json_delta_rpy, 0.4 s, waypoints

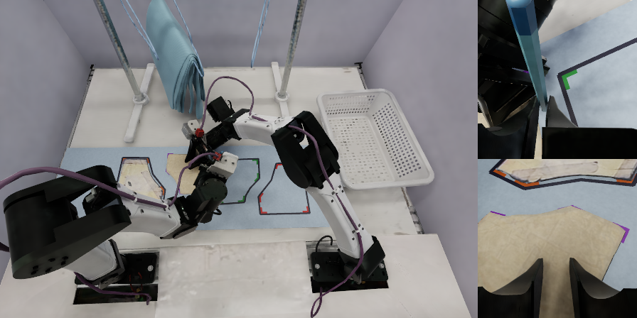R 308 147 23, -49 83 -27, 86 51 -1, 24. L 280 68 51, 94 -15 -31, -26 -91 -33, 7. Camera -10 7 692, 44 -3 -90, -1 -100 3

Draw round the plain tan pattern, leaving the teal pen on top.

{"right": {"position": {"x": -0.7, "y": -0.4, "z": -3.3}, "rotation": {"roll": -0.2, "pitch": 0.2, "yaw": 0.0}}, "left": {"position": {"x": -9.1, "y": 8.3, "z": -21.1}, "rotation": {"roll": -0.3, "pitch": 0.0, "yaw": 0.7}, "grip": 0.00}}
